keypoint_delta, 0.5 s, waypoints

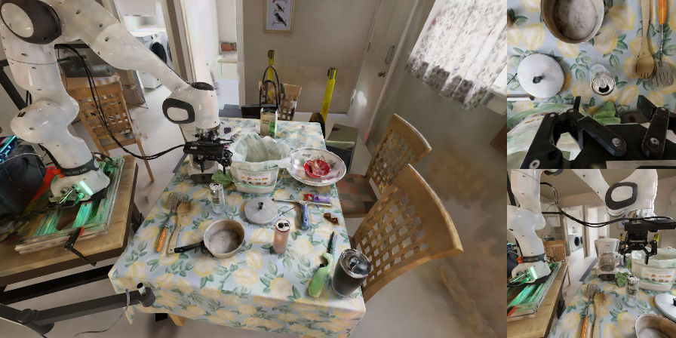R -160 548 675, 0 100 -1, -99 0 13, 87. Camera 778, 0 62 79, 100 0 0

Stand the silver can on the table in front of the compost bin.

done
